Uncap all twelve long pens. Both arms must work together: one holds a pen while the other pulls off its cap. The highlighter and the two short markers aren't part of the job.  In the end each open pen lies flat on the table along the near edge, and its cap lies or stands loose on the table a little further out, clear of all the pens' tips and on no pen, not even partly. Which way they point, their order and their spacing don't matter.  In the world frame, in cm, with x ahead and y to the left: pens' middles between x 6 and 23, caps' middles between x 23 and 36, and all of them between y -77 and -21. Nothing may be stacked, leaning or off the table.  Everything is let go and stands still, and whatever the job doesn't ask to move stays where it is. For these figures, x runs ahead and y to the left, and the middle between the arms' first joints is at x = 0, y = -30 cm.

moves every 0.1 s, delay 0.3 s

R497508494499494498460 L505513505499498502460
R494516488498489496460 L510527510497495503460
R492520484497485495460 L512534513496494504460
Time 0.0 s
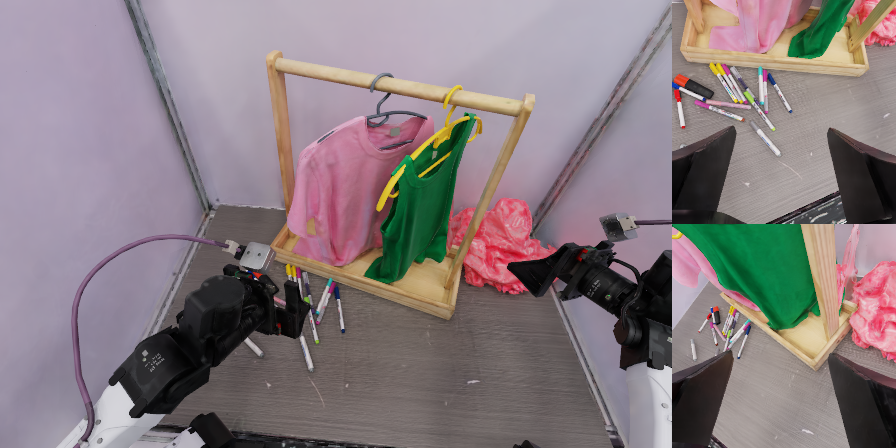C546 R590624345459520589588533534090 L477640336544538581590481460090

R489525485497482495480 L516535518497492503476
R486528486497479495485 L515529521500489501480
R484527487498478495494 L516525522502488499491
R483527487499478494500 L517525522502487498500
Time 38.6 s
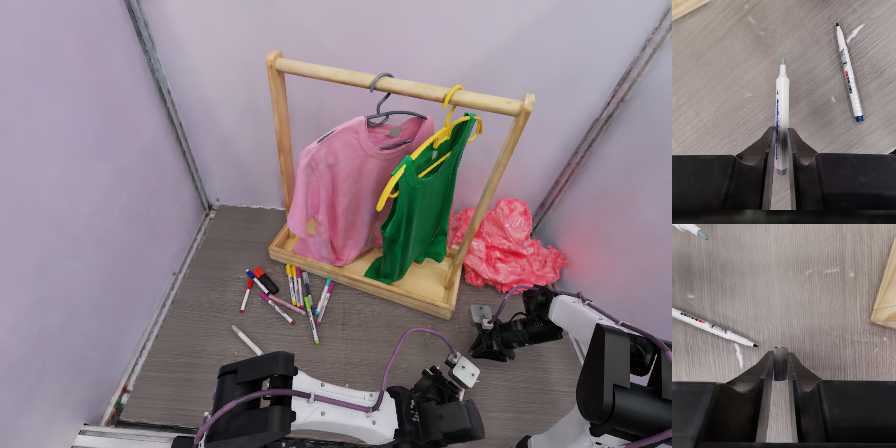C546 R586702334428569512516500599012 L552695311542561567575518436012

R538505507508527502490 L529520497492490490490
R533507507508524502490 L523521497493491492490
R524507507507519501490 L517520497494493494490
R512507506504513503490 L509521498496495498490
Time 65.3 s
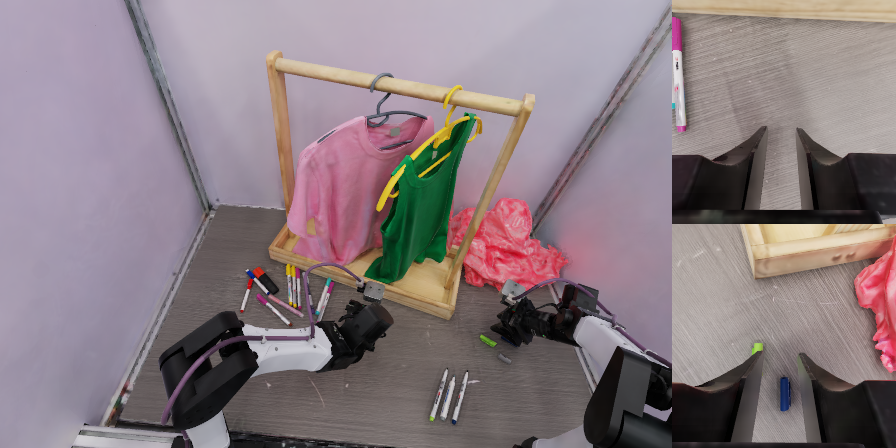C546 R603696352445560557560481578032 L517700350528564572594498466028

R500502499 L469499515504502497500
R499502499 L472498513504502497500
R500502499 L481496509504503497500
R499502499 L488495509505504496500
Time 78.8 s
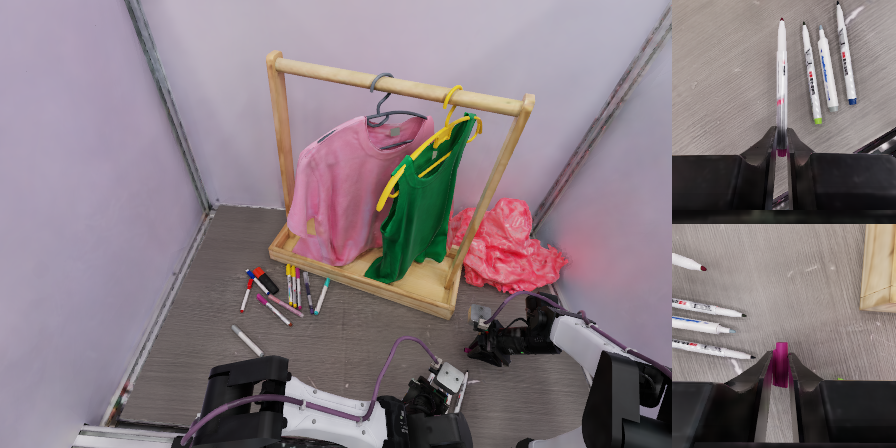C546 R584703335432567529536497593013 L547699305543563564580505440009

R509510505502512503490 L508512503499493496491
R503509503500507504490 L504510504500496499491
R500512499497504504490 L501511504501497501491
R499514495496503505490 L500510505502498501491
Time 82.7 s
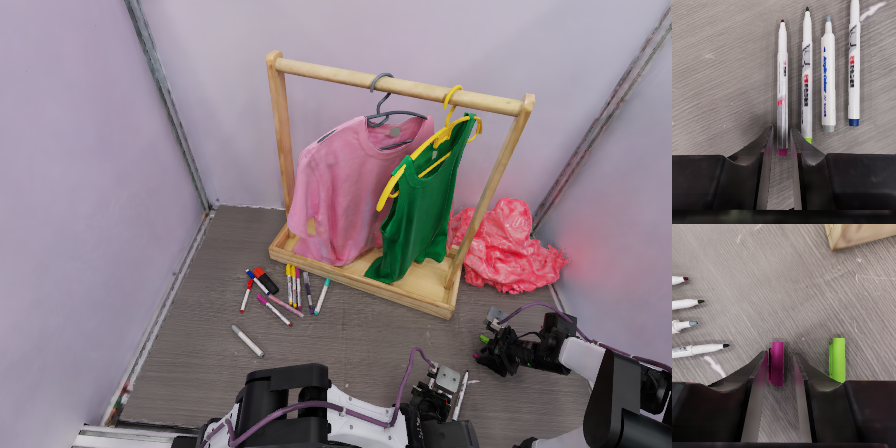C546 R593709337439564548561499579024 L552711306538565566587499451017

R503482505508500495507 L486475528500499497508
R502491503505500497500 L482491534
R502494503504500498500 L484495533499501501500
R502495503503500498500 L484493533499502499500
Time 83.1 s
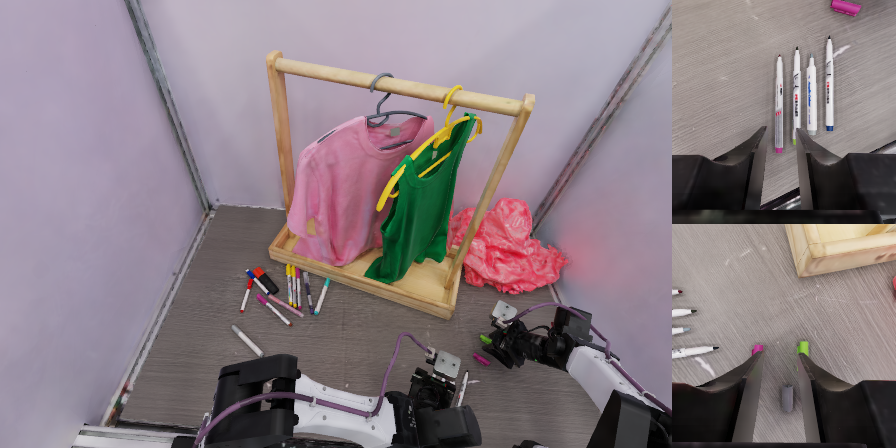C546 R594699340445560558560481578031 L551697310543560568588490453028

R501496503503500498500 L486487536499502496500
R501496503503500498500 L487486536500502495500
R502496503503500498500 L488486535500502495500
R502496503503500498500 L487489534500503495500
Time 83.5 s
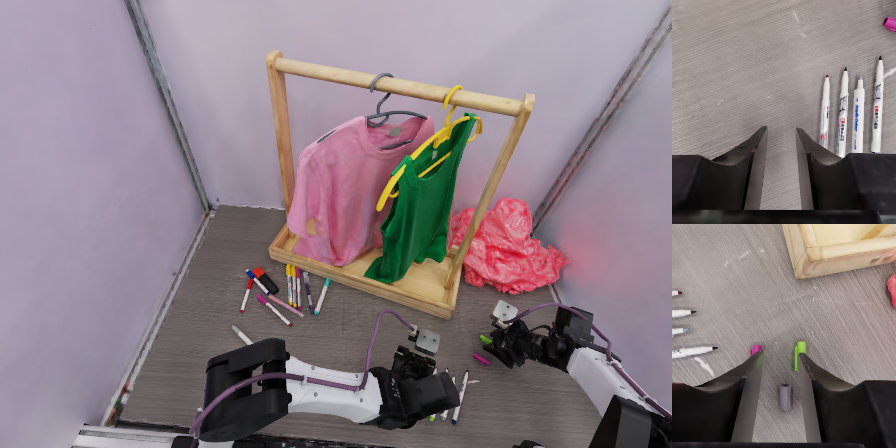C546 R594698340445560558560480577032 L543699322535562570591497458028

R502497502 L486490533500503495500
R502499502 L484491532500503495500
L485490532500503494500
L485490532500503494500
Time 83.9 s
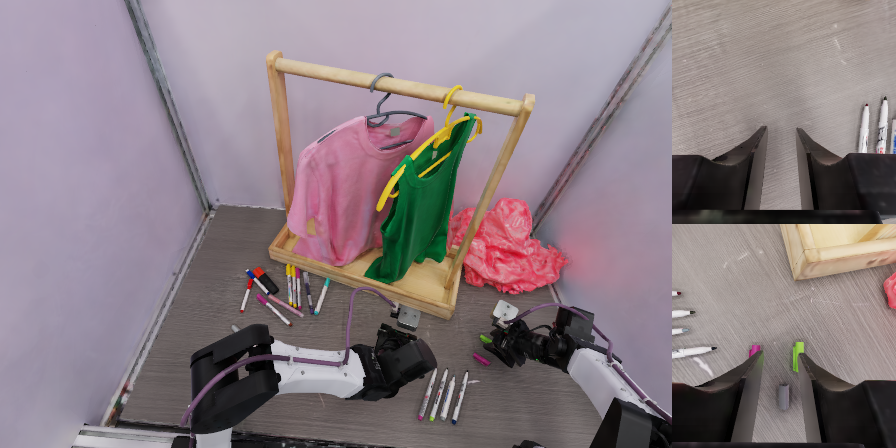C546 R594697340445559559560478577032 L534699335531562572592498462028

L484490532501503494500
L483490531501503494500
R500502499 L482491530502503494500
R500502499 L482491530502503494500
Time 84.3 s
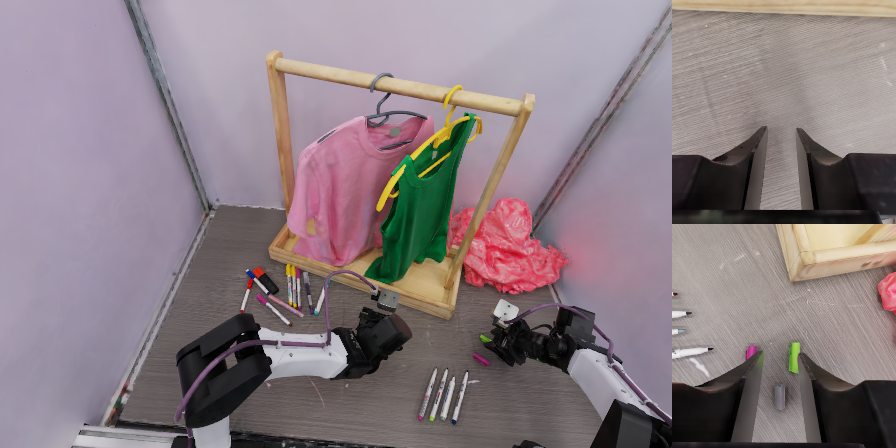C546 R595696341446559560560476577032 L525700346527564572594500465028

R499502499 L481491529503503494500
L480491529503504494500
L480491529503504494500
L480491529503504494500
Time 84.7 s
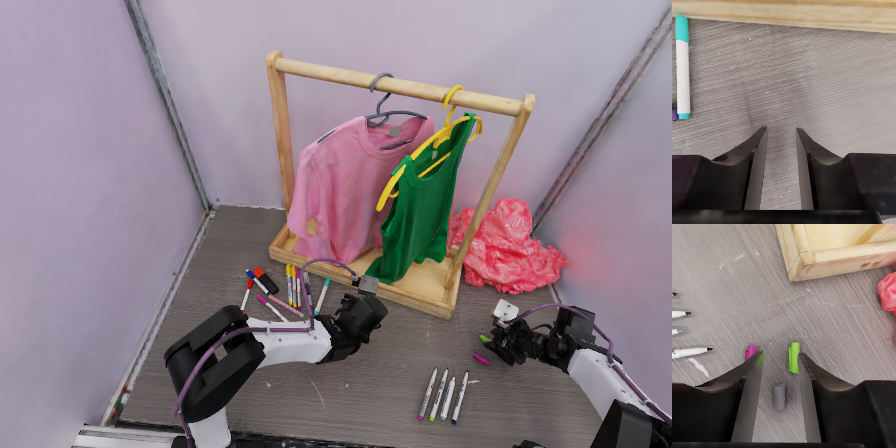C546 R595696341446559560559476577032 L514702356523564573595501470028

L481491529504504494500
L483492526504504494500
L491491520504505494500
L498490520505506494500
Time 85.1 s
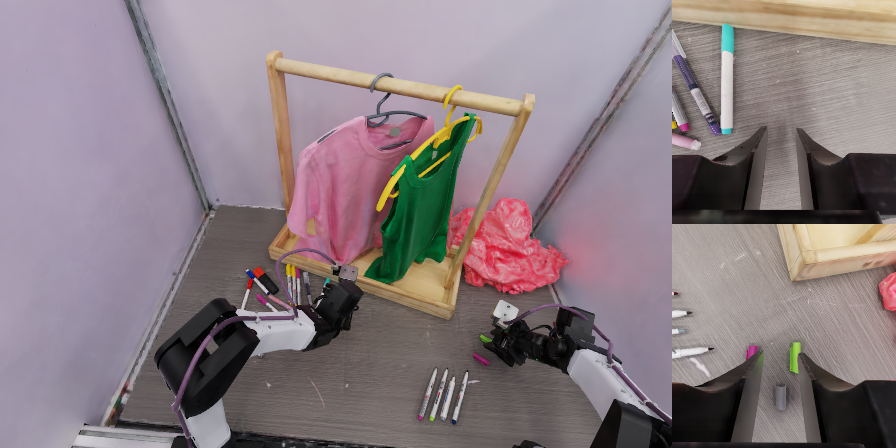C546 R595697341446559560559477577032 L502705365519565573596502473028

L503490519505506494500
L504491520505506494500
L503494519504505495500
L505496517504505495500
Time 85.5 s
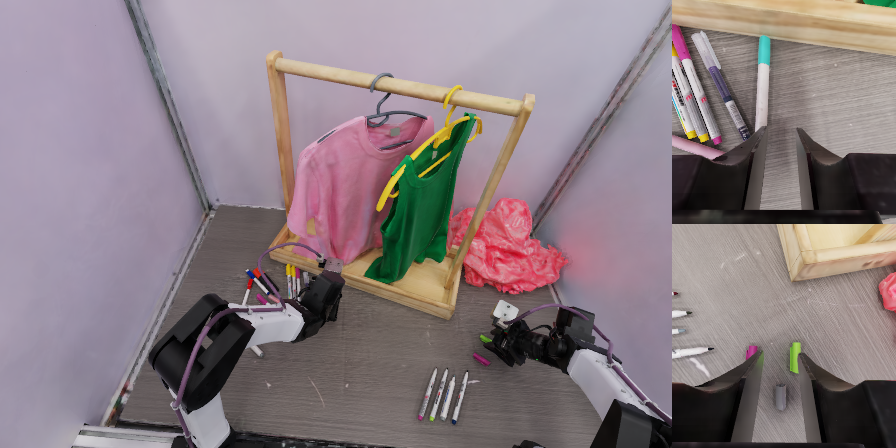C546 R595696341446559560559476577032 L495705371518565574597502475028

L507496515503506495500
L509494514504506495500
L509493515504505495500
L509492516504505495500
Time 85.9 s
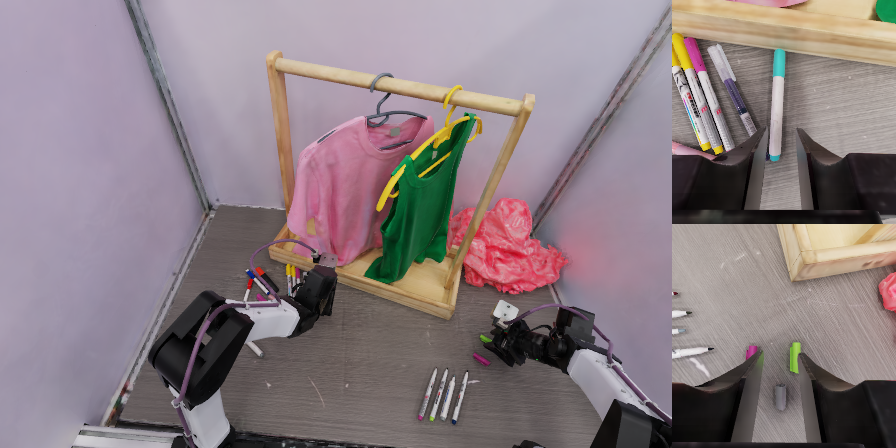C546 R595696341446559560559476577032 L492706375517564575597502476028

L509493515504505495500
L511491514504505494500
L513488513505505494500
L515487512505505494500
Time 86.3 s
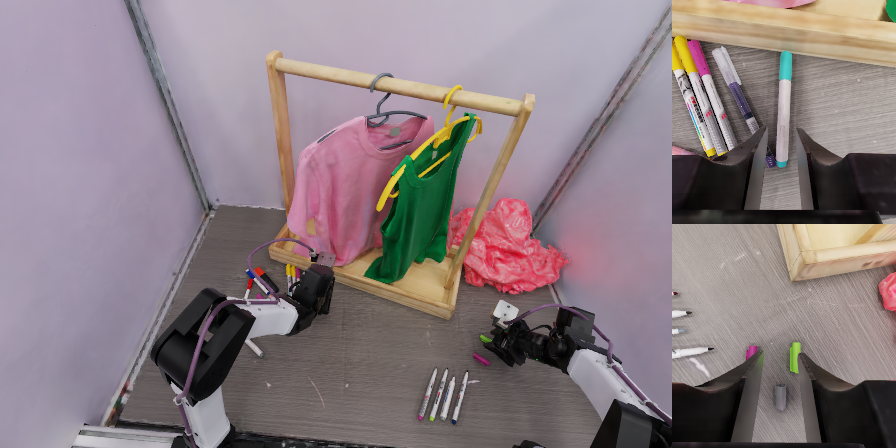C546 R595696341446559560559476577032 L490707377517564575597503476028

L515487511505505494500
L515488511505505494500
L515488511504505494500
L513489510504504495500
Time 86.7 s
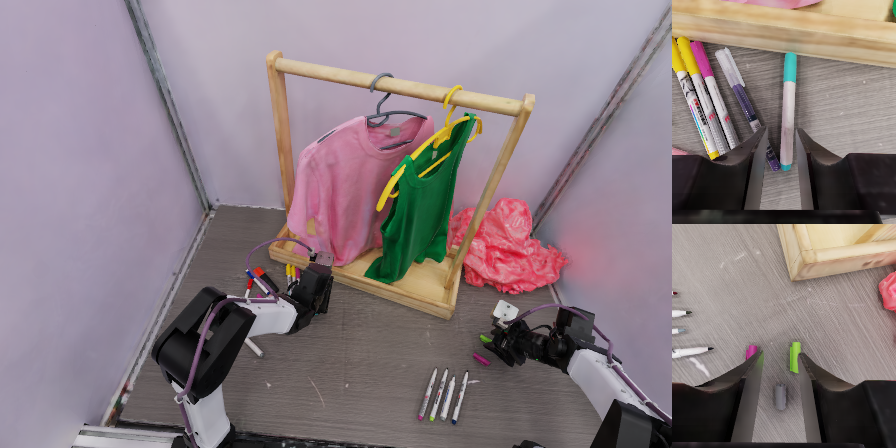C546 R595697341446559560559476577032 L489707377517564575597503475028

L510490508503503496500
L506492506503501498500
L503496503
hold
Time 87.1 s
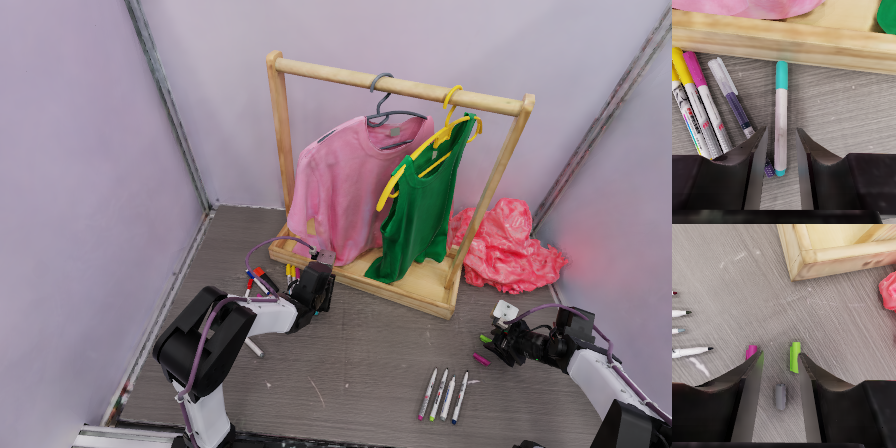C546 R595697341446559560559476577032 L492706379522562575596500472028

hold
hold
hold
L495510499497499502500
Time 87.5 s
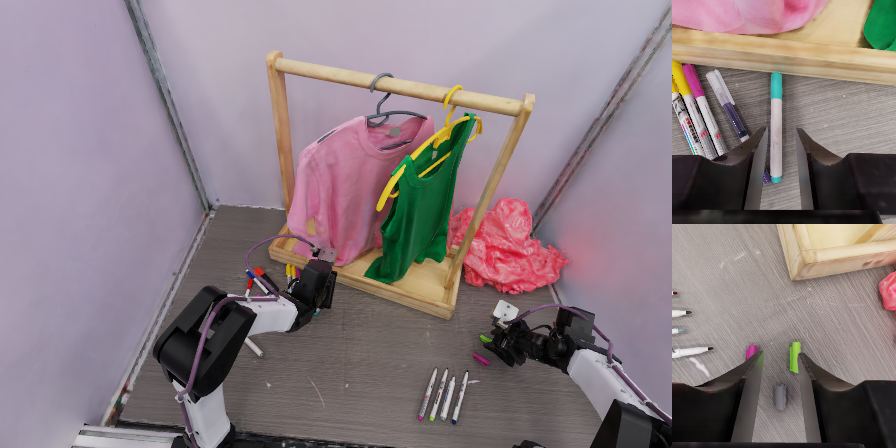C546 R595697341446559560559476577032 L493704380524560577596498471028

L492519499495498503500
L491524498494498504500
L491526496493499504500
L494519495495499503500
L496513495496500502500
L497508496
L497508496
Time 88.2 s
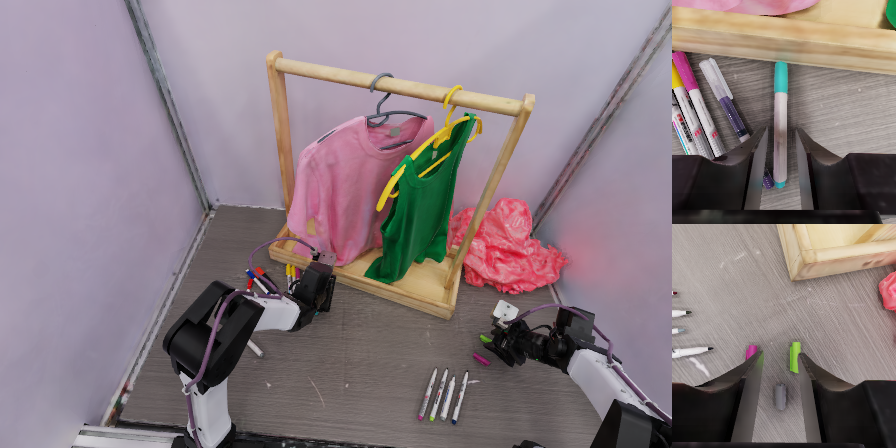C546 R595697341446559560559476577032 L492711380521564574596500472028

L497508496
L497508495
L496508495497500502500
L496507495497500502500
L496507495497500502472
L496507495497500502472
L496507495497500502482
L496507495498499502489
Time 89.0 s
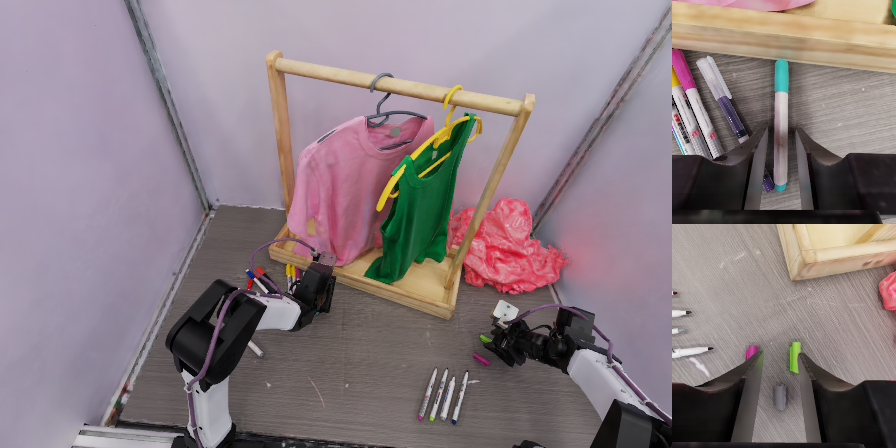C546 R595697341446559560559476577032 L492712380521564573596500472023

L496507495498499502489
L496507495498500502489
R490499502498494501500 L495492494501499500490
R479497505497488501500 L495476493504500498490
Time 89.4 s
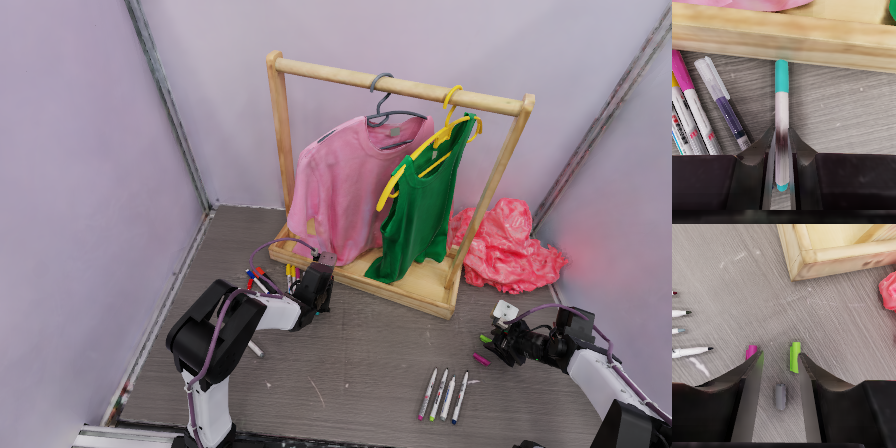C546 R595697341446559560559476577032 L492712380522564573596500472012

R477496505497487501500 L495472493505500497490
R471493507498483501500 L494458490508500495490
R469492505498481502500 L496444493513500492490
R473493504498484502500 L499446496514500491490
R470494502497483502500 L511452490512504496490
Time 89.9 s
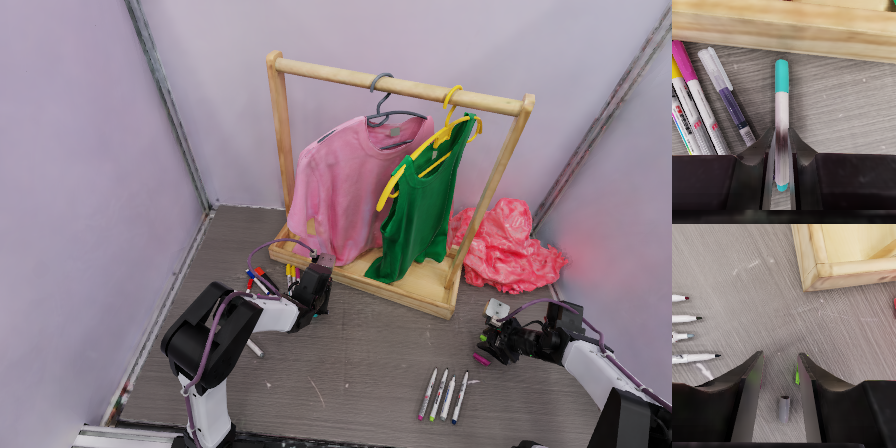C546 R590698341440561553553480583032 L490711378521566572596500472012

R468493499497482503500 L523463483509508501490
R469492500497483503500 L525474479506509505490
R468493499497482503500 L532477473506511507490
R467493496497482503500 L532475474508511507490
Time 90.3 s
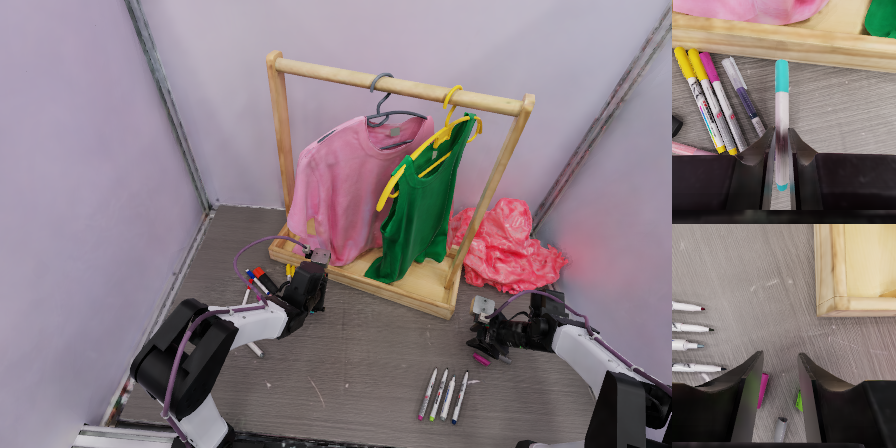C546 R583698343433563541539482590032 L490700375524560577596499471012

R467492496497483504500 L530472478510510506490
R466492494496482504500 L532470477511511505490
R466492493496482504500 L532469477511511504490
R467492492496483504500 L530469479511510503490
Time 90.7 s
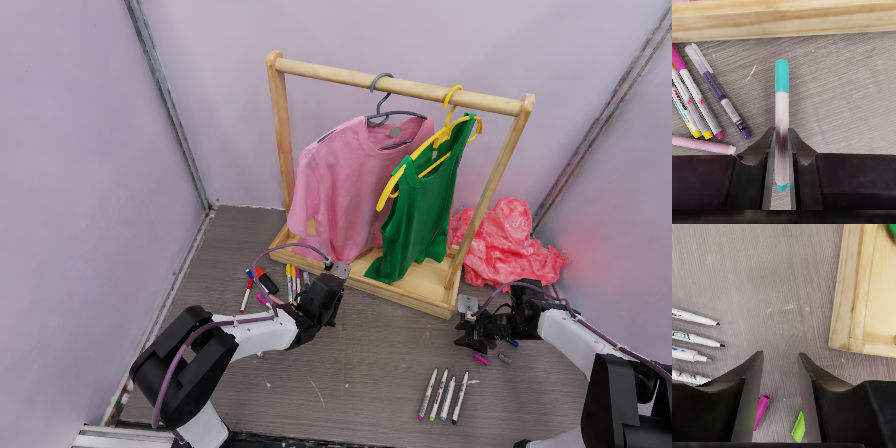C546 R574698343428564526523486596032 L498701364527564572590509458012

R466492490496482503500 L531470476512510503490
R466492489495482503500 L531470475512510503490
R467492489495483503500 L530470476512510502490
R468493487495483503500 L530471474512510502490
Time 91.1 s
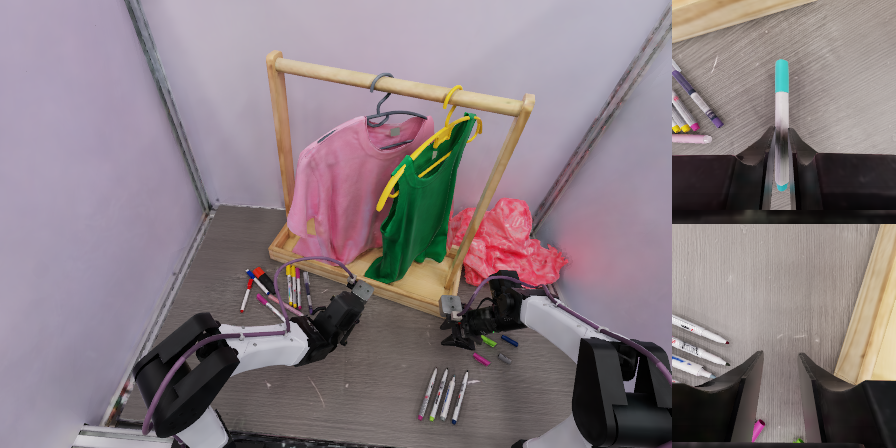C546 R566699343425565512506488599032 L506702354530566569582520446012

R468493484494482502500 L529471473512510501490
R470492484495483502500 L528472475512509500490
R470493483494483502500 L527474472512510500490
R472494481494483501500 L525475472512509500490
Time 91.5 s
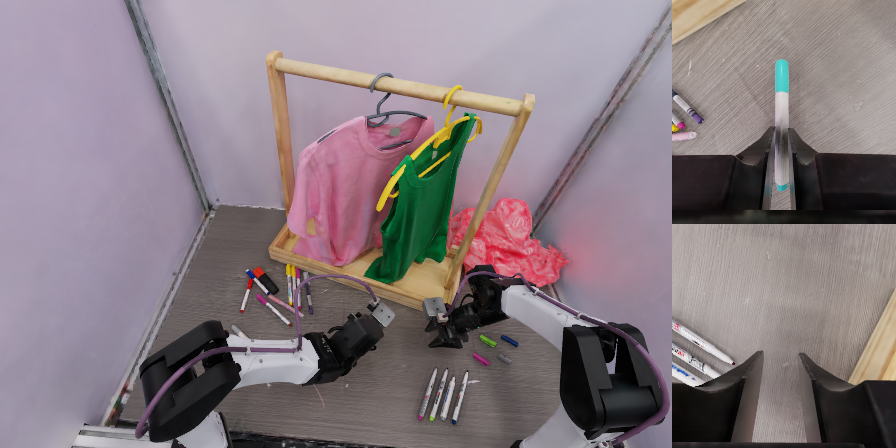C546 R557699341424565497489492599032 L512702343533566568571530436012

R474493481494484501500 L523477473511509500490
R481493485495488501500 L519478482509505498490
R486493485496490500500 L516480486509504498490
R489493486496492500500 L514481489508502497490
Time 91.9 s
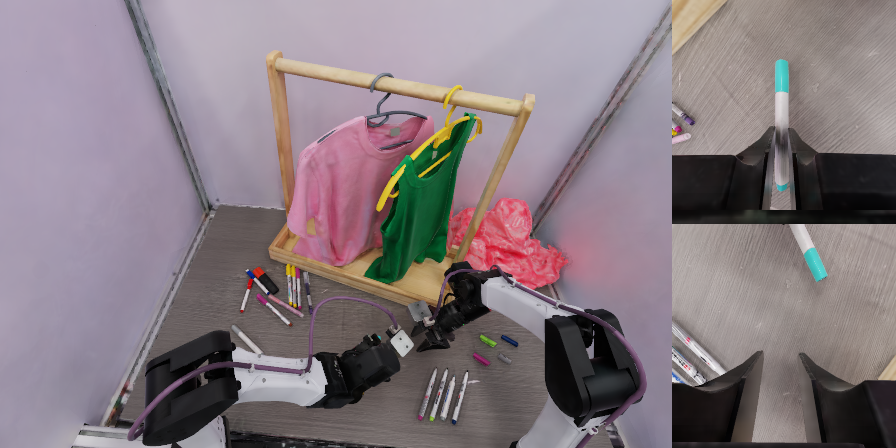C546 R548699338426565482472495596032 L518701331537564567559540430012

R488493486496492500500 L515482487508503497490
R489494487496492500500 L515483487507503496490
R491494489496493499500 L514483491506502496490
R493494490496494499500 L513482494506501495490
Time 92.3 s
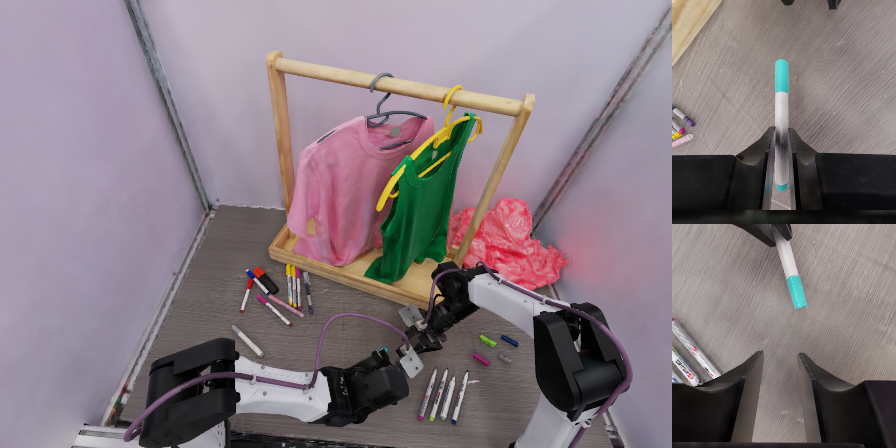C546 R543699335429565473463497593032 L520700325539563567552546428012

R494494491497495499500 L513483494505501495490
R494494490497495499500 L513483494505501495490
R495495491497495499500 L514483493505502494490
R495495492497496499500 L513482494505501494490
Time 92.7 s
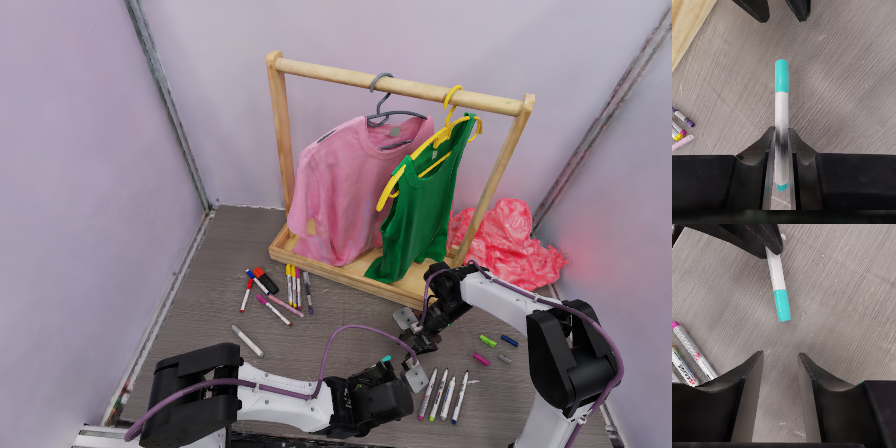C546 R541699333431565468457498590032 L521701321540562567547549427012

R497495493497497499500 L513482497504500493490
R498495494497498499500 L512482500504499493490
R499494495497498499500 L511483501503499493490
R499494495497498499500 L511483502503499493490
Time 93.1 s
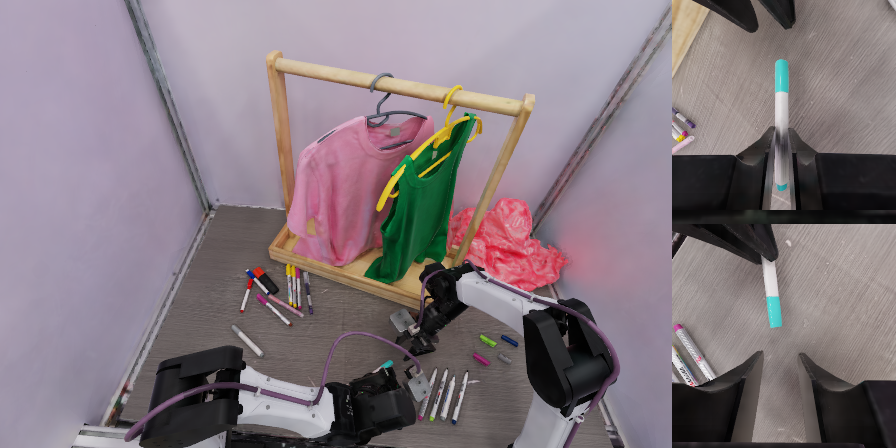C546 R539699332432565466454499589032 L522701319541562567544551426012

R499495495498498500500 L511482501503499493490
R499495494 L511483501503499493490
R499496495 L509486501502499493490
R499496497 L506489501501499494490
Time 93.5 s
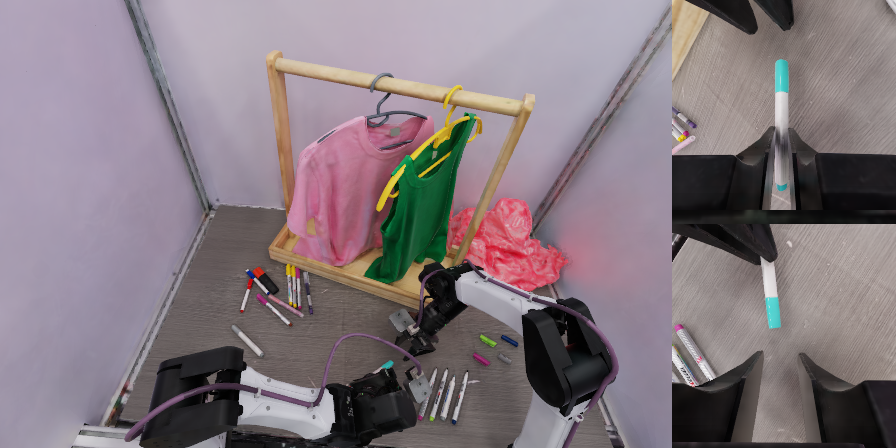C546 R539699332432565465454499589032 L522700319541561568544552427012

R500497499 L504492501500500496490
L503493501500500497490
L502495500
L501498500
